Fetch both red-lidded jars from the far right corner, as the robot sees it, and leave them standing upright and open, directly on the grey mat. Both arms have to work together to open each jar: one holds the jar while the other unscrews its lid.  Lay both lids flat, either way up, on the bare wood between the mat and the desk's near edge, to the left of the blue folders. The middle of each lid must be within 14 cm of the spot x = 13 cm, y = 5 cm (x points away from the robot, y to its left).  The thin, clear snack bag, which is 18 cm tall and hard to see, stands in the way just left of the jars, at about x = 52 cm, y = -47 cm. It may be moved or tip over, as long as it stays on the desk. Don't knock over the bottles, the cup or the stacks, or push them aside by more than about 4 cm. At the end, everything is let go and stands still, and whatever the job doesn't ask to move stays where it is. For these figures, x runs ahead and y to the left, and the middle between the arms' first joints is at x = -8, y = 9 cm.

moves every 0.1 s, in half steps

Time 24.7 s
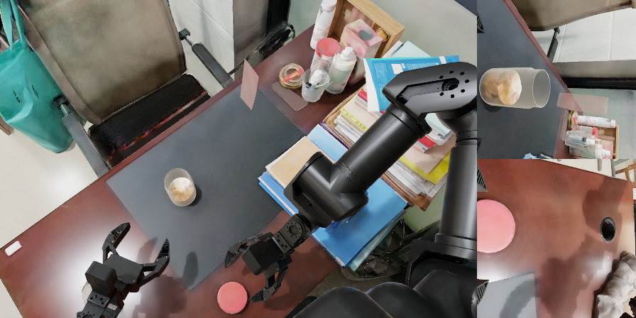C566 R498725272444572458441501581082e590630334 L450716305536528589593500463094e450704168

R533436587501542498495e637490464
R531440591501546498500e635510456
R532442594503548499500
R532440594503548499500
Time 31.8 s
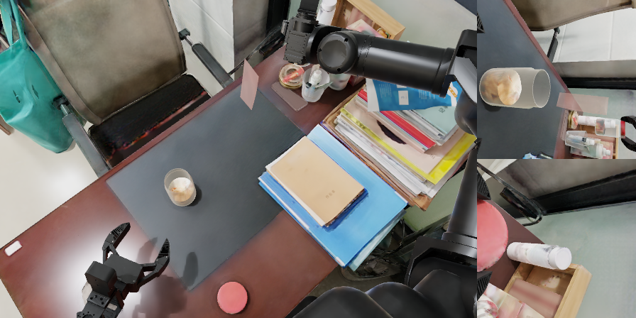C566 R545687426521566572596499473069e600629332 L450716305536528589593500463094e450704168

R455482396501436503490
R465496389499438502490
R463496388501440503490
R462498390502446501490
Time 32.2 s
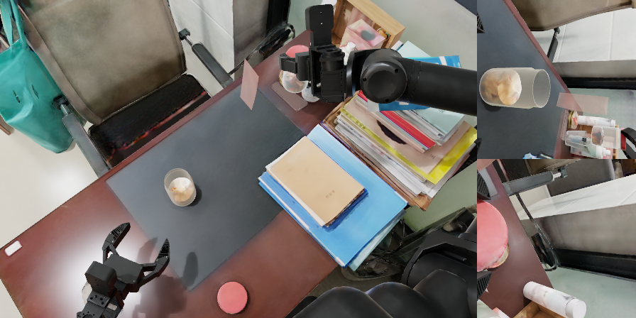C566 R537686404487566574598500518069e622633323 L450716305536528589593500463094e450704168

R459500393502452501490
R451500396501460503490
R447500399501466503490
R444502402502472501490
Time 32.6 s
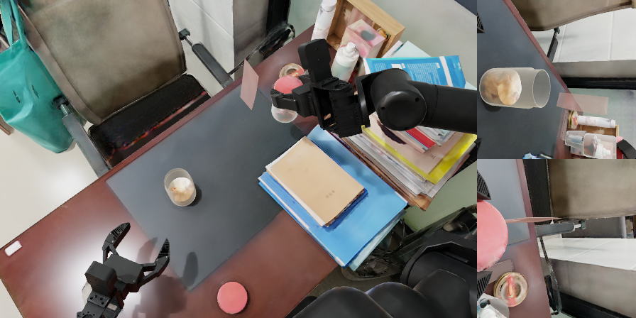C566 R528688382465566566589500547069e630639318 L450716305536528589593500463094e450704168

R443506403502478501490
R439508404502482501490
R438512401500482500490
R439514402500482500490
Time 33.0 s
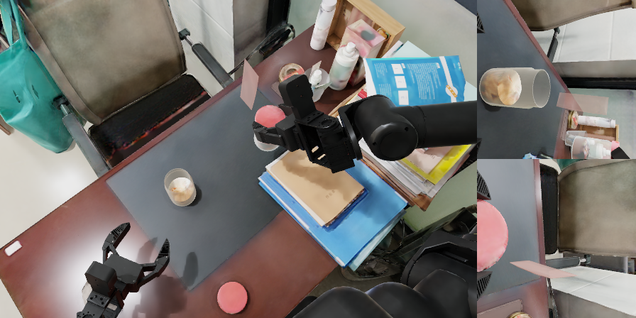C566 R515690360455566560580500560069e626637321 L450716305536528589593500463094e450704167

R441514403500482500490
R441514403500482500490 L514500489
R439514402500482500490 L527498479
R439514402500482500490 L552498462
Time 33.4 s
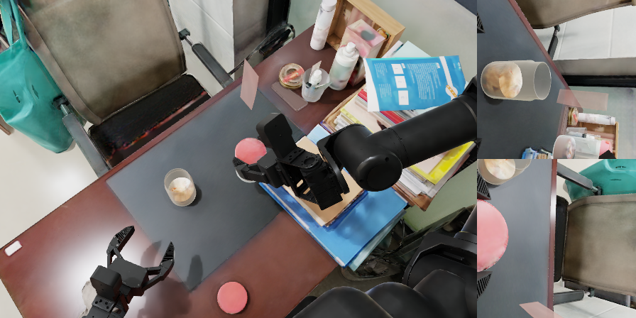C566 R503693340448566554573501569069e614632327 L454716302535528589593500463094e451704164

R439512402502484501490 L568496448
R441516403502484501490 L580500440
R441520403500482500490 L582500441
R455528426500486500490 L583504452
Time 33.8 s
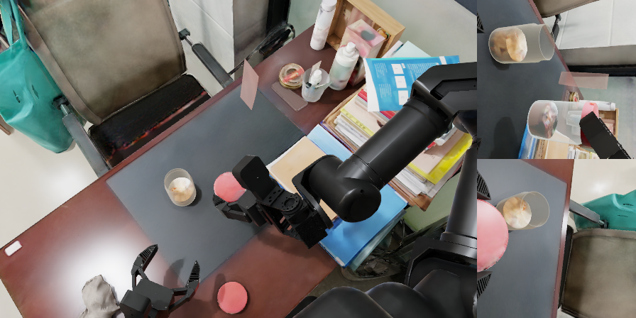C566 R492696323443566549565500576069e597629332 L467715293535528589593500463094e457701153

R466534449500490500490 L584510461e545496459
R481542469 L573522494e539514492
R489544482 L561530521
R495546491500498500490 L542534543
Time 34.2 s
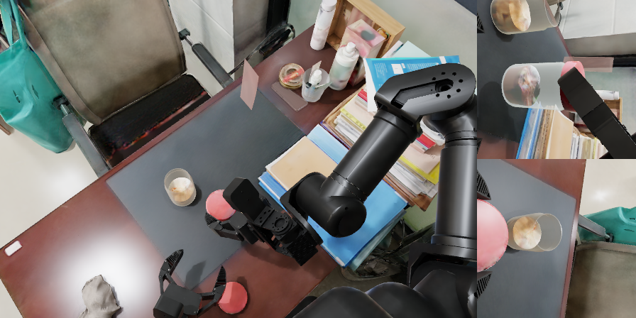C566 R487704315441566547562500579069e586633335 L481719290535528589593500463094e464703150

R497548497 L530538554
R500548500 L524532557
R500548500 L523526557
R499542502 L521520556
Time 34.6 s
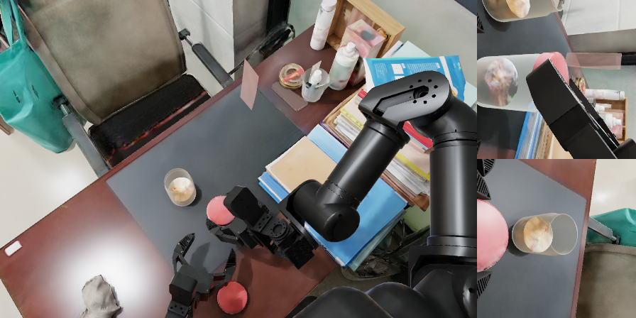C566 R487714314440566546561500579069e583639336 L487727303536528589593500463094e466711162

R499536502 L522518554
R499520502 L522516554
R500506500 L522516554
L516512547
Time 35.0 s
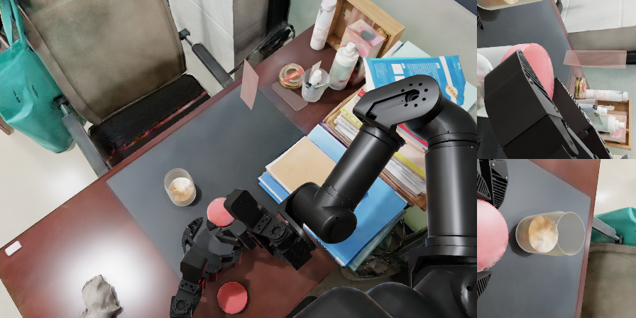C566 R487717314440565546561500579069e582641336 L491730312536528589593500463094e468715171

L516510538
L508506521
L503502508
hold
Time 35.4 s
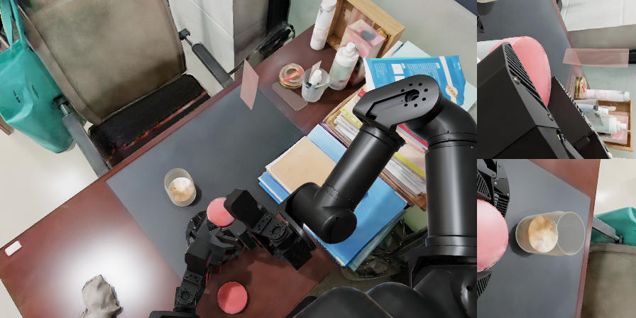C566 R487717314440565546561500579069e582642336 L493731316536528589593500463094e469716176

hold
hold
L499498502500500500489
L497500501500500500489
L497500501500500500460
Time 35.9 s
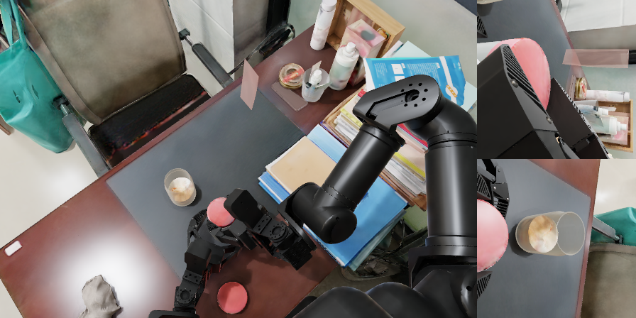C566 R487717314440565546561500579069e582642336 L492731317536528589593500463083e469716176

L499500502500500500460
L500498500500500500460
L503498499500500500460
L503500499500500500460
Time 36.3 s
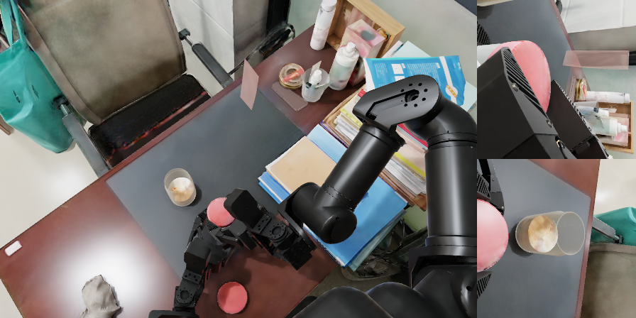C566 R487717314440565546561500579069e582642336 L492731317535528589593500463067e469716176

L503500499501502498460
hold
hold
R498502499500490500490
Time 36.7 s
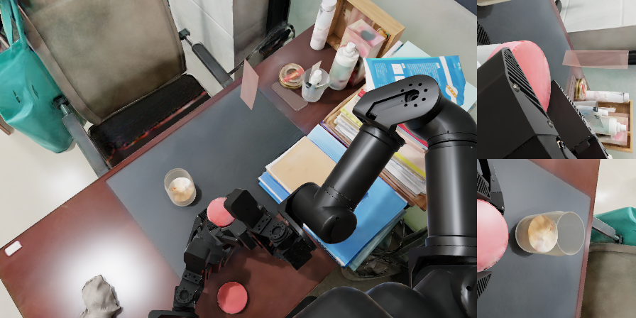C566 R487717314439565546560500580069e583641336 L492731317536528589593500463067e469716176

R499502497500480500490
R498502495501464498490
R499502493501452498490
R499500493498444499490
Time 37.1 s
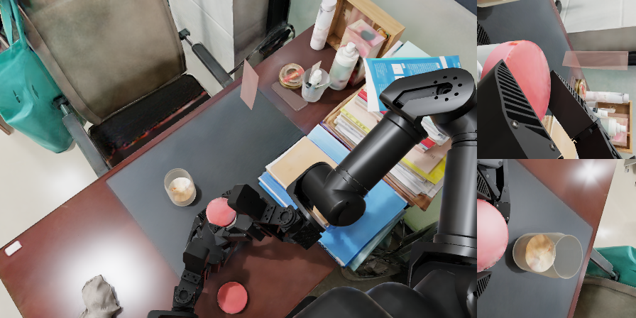C566 R486717313429565527535500594070e593635334 L491731317535527589593500463067e469716176

R501500494498440499490
R502500492501440498490
R503500493501440498490
R503500493500440500490
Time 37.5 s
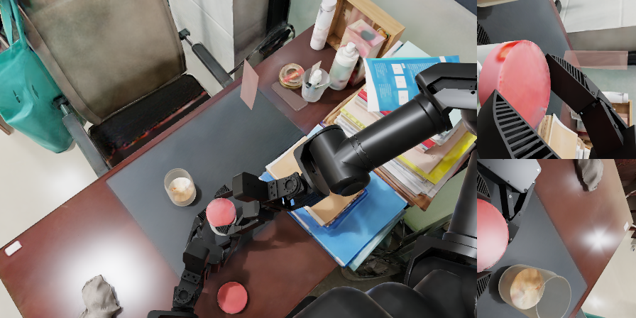C566 R486717311425565493490500600069e601630332 L492731317536527589593500463067e469716176

R503500493500442500490
R505500494501440498490
R505500494501440498490
R502500495500444500490e467508509
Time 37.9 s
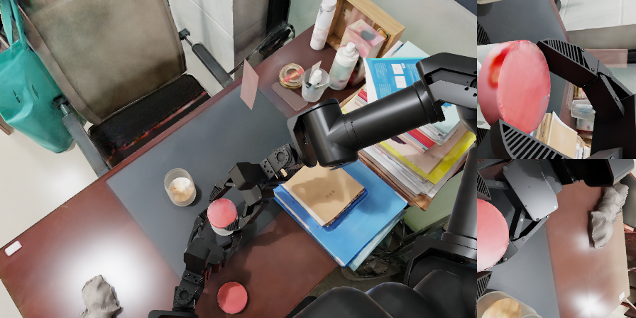C566 R487717309436566461448500586069e598629332 L492731317536527589593500462067e469716176

R502500496500448500490e462514511
R499500497500462500490
R499500497500474500490
R498492499499488502490
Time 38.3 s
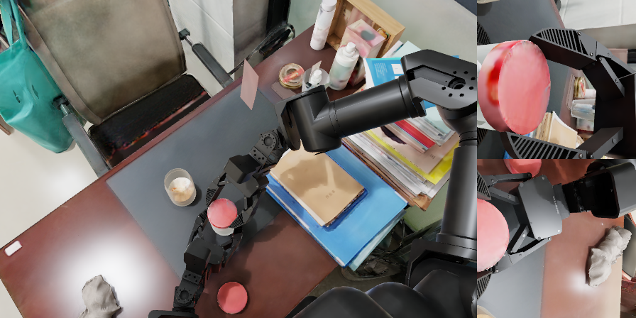C566 R488717309447566446429501570069e592630334 L492731317536527589593500462067e469716176

R498484499
R498468499
R498458499
R496462498
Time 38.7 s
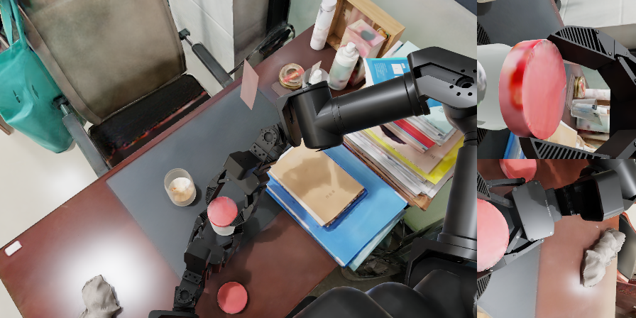C566 R488713309448565445428501570069e593629333 L493731317536527589593500462067e469716176

R496470500
R497482501
R497490501
R497494501
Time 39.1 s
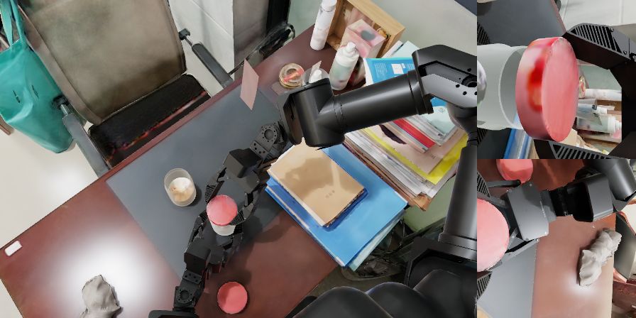C566 R488710308448565445428501570069e594627333 L493731317536527589593500462067e469716176

R497494501
R497494501
R497494501
hold
hold
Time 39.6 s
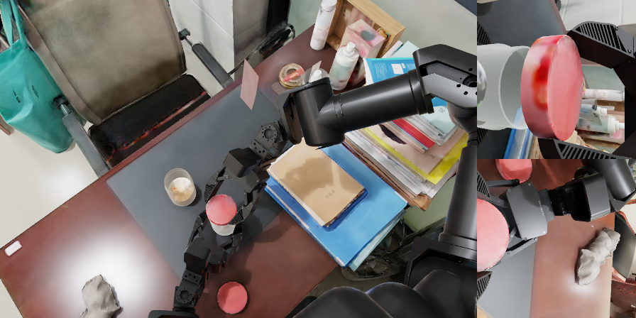C566 R488709309447565445428500570069e594627333 L492731317536527589593500462067e469716176

hold
R509500491 L500500500499498502527
R519498482 L500500500499498502527
R542500460 L503498499500502500525
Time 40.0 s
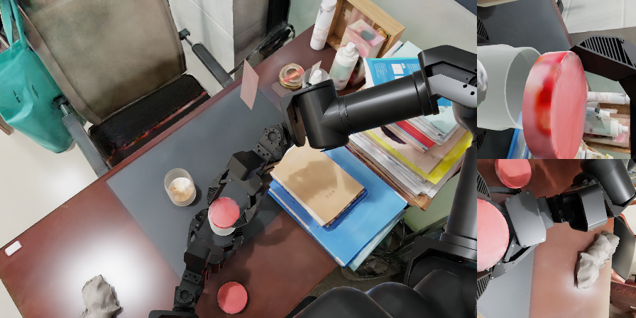C566 R489709307447565445428500569069e596627332 L492732317535528589593500464080e469716176

R560500442 L504494500503502499513
R569508426 L496492489
R571514422 L491494476
R563534425 L480486453
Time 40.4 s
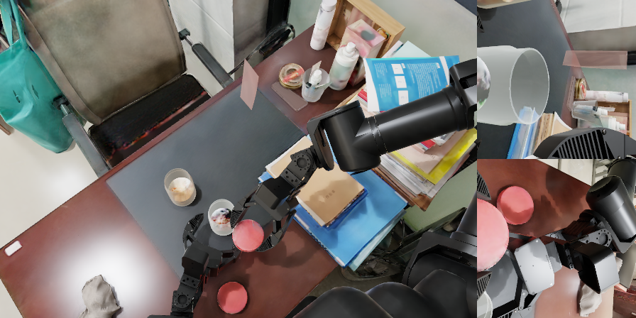C566 R504711292447566446428499570069e611630328 L491730313536527589593500463095e468715172

R550548430 L476478436
R536568442 L471476429
R528580449 L471472429
R521580459 L469468433
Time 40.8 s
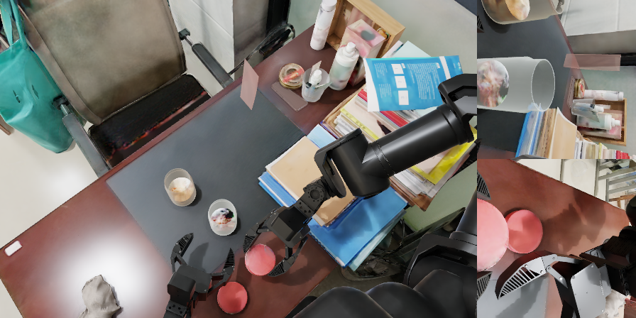C566 R510723282447565446428499570069e613635328 L486726301536527589593500463094e465710160

R517572468 L468464435
R511560481 L467462437
R508552488 L467462438e501462441
R502540495e486526507 L474470455e507472457
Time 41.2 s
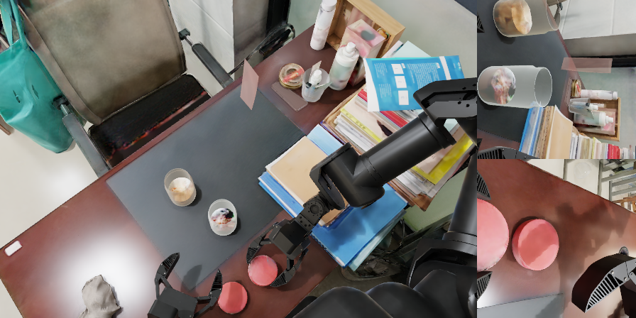C566 R512736278447565445428500569069e606640331 L478718288536527589593500463094e464702147

R502534496e489524504 L482478468
R500518500 L492488483
R500506500 L498496495
hold
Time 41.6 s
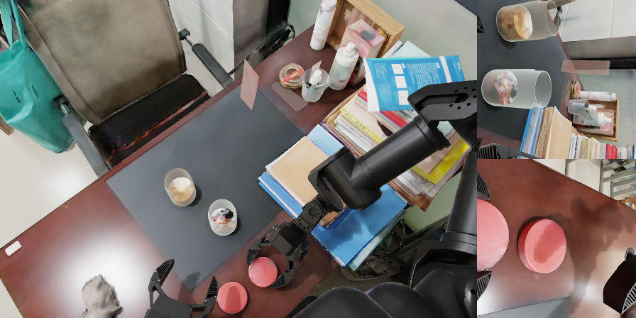C566 R512739278448565445428500570069e605643332 L477716285535527589593500463094e464699144

hold
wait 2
R500502500500500500517
R500502500502500501517
R500500500502500501515
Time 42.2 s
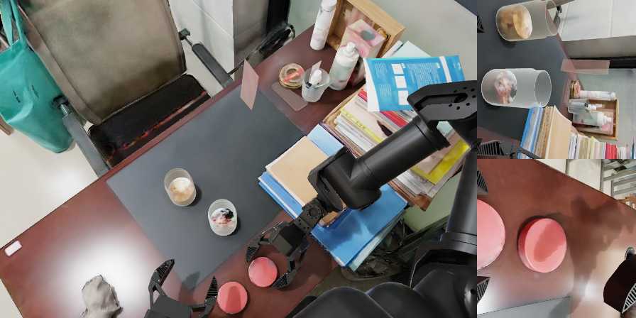C566 R512739278447565446428500570081e605643332 L477716285536527589593500463094e464699144

R501500498501500498507
hold
hold
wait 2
R503490503
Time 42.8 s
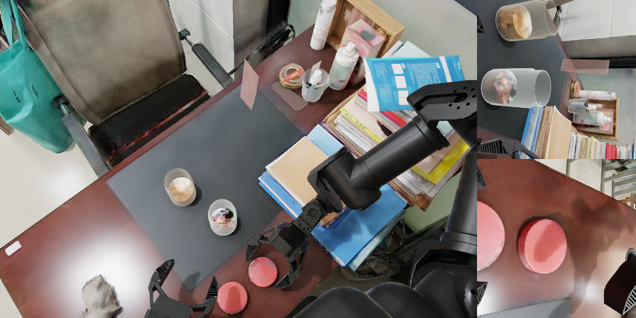C566 R512739278448566446428500569085e606642332 L477716285536527589593500463094e464699144

R505480504
R510456507
R514436508
R510426511
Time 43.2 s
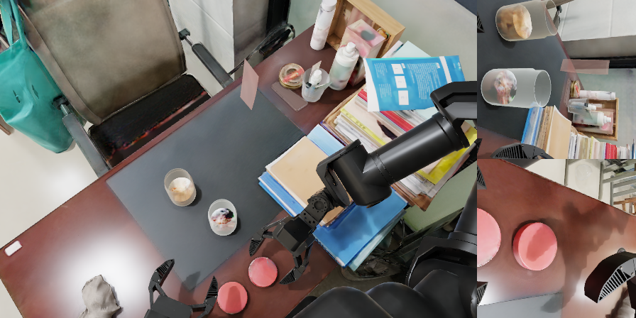C566 R514729279448566446428500569085e614639328 L477716285536527589593500463094e464699144

R510424511
R507444508
R504464506
R504486502
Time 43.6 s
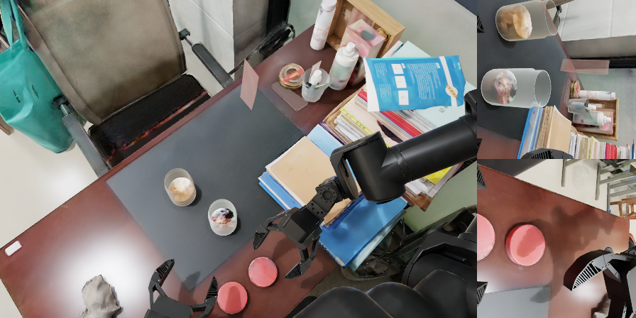C566 R516720281448566446428500569085e623639323 L477716285536527589593500463094e464699144

R500496500
hold
hold
hold
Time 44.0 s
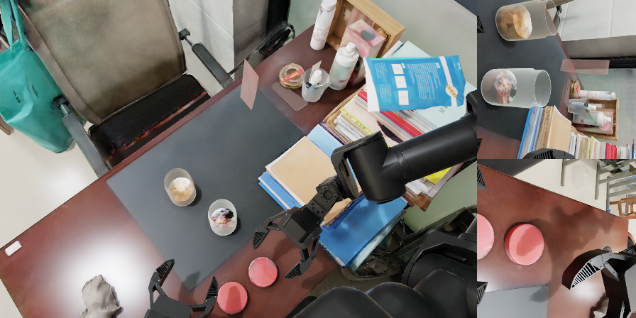C566 R516719281448566446428499569085e624639323 L477716285536527589593500463094e464699144

hold
hold
hold
hold
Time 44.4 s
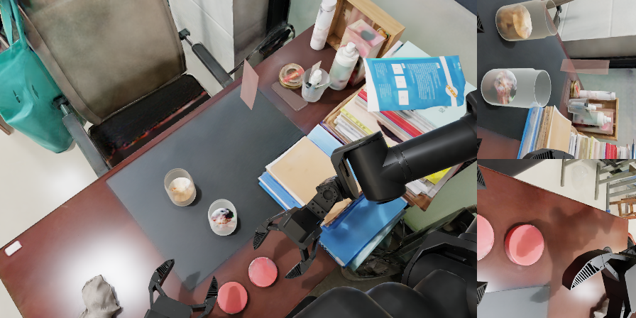C566 R516719281448566446428500569085e624639323 L477716285536527589593500463094e464699144

hold
hold
hold
hold
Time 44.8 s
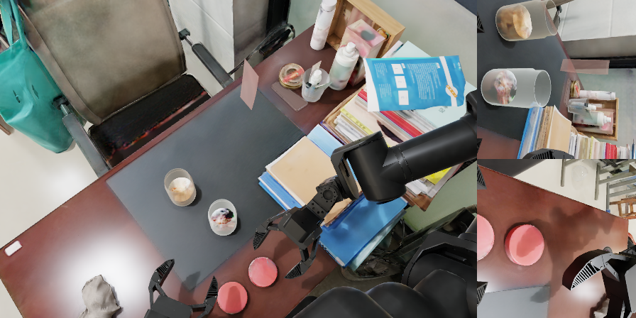C566 R516719281448566446428500570085e624639323 L477716285536527589593500463094e464699144

done
